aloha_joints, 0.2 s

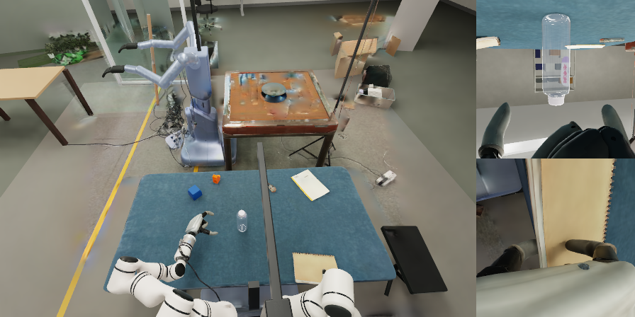R joints -27 -120 -1 -47 -99 107 -28, 157 -356 26, 51 -10 -85, 83 -19 52, 25, tips 5 100 120, -4 126 138, -16 84 83, -30 82 72, -46 85 63. L joints -32 -81 -13 -100 54 59 -5, 425 159 136, 20 -95 -24, 98 21 0, 93, tips 25 69 142, 32 150 143, 36 81 84, 45 81 68, 59 83 57. Camera -127 42 1236, 67 -3 -74, -7 -100 -3
[-0.565, -1.417, -0.230, -1.746, 0.945, 1.025, -0.089, 0.95, 0.025, 0.069, 0.142, 0.032, 0.150, 0.143, 0.036, 0.081, 0.084, 0.045, 0.081, 0.068, 0.059, 0.083, 0.057, -0.466, -2.091, -0.024, -0.820, -1.728, 1.869, -0.495, 0.25, 0.005, 0.100, 0.120, -0.004, 0.126, 0.138, -0.016, 0.084, 0.083, -0.030, 0.082, 0.072, -0.046, 0.085, 0.063]

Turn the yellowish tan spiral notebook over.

[-0.565, -1.417, -0.230, -1.746, 0.945, 1.025, -0.089, 1.00, 0.025, 0.070, 0.142, 0.032, 0.150, 0.143, 0.036, 0.081, 0.084, 0.045, 0.081, 0.068, 0.059, 0.083, 0.057, -0.452, -2.018, -0.039, -0.920, -1.750, 1.870, -0.520, 0.16, 0.005, 0.100, 0.119, -0.004, 0.123, 0.137, -0.016, 0.084, 0.083, -0.030, 0.082, 0.072, -0.046, 0.085, 0.063]
